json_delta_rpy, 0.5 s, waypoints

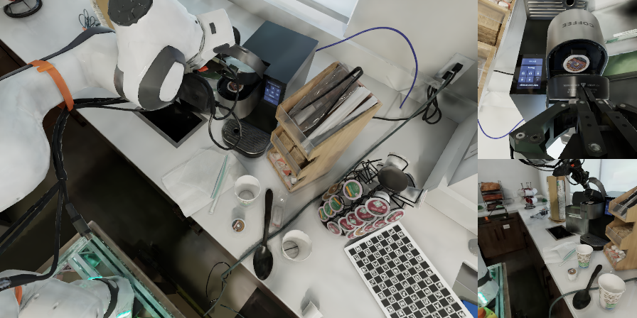R 661 53 693, 58 5 -81, -9 100 -1, 1. Camera 298 -288 1166, 35 28 -89, 63 -77 0

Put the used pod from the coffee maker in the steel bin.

{"arm": {"position": {"x": 31.0, "y": 9.1, "z": -52.6}, "rotation": {"roll": -1.0, "pitch": 15.9, "yaw": 0.3}, "grip": 0.58}}
